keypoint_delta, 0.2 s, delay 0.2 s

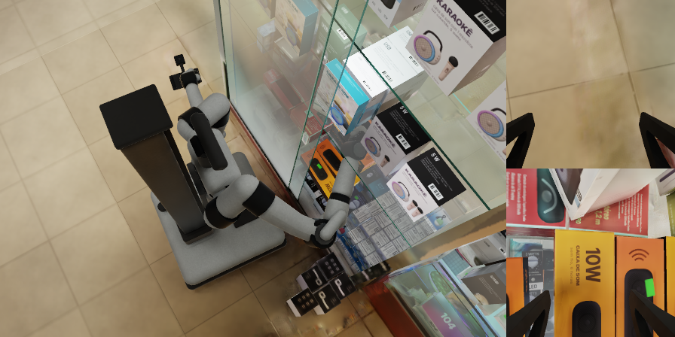R 357 1437 667, -6 85 53, 82 -26 51, 67. L -318 1753 1075, -19 82 54, 94 0 33, 89. Base. Camera 1554, 0 94 34, 100 0 0

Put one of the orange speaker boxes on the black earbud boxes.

R502503500496502497504500501 L500500500 B500500500
